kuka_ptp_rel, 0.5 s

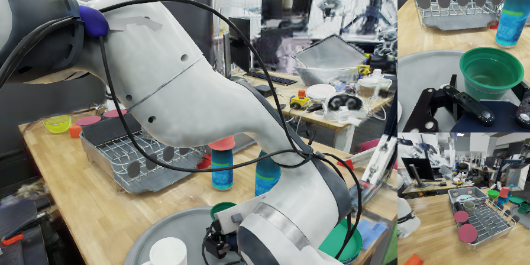R joints -27 63 -12 -86 66 91 24, 548 -147 38, 17 90 -40, 98 -18 1, 88. Camera 236 -520 515, 51 75 -42, 81 -58 -6

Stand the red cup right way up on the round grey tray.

PTP_REL {A1 -3.22, A2 -5.67, A3 -0.58, A4 -3.62, A5 1.13, A6 -5.66, A7 9.35}
GRIP(87.9)
